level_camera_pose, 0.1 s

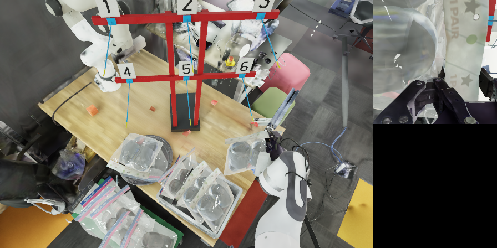R 377 944 500, -9 31 95, -4 -95 31, 47. Camera 1439, 1 86 50, 100 -1 0
R594736375491531595496405531047

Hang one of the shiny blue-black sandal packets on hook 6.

R594734376490530595496405529006
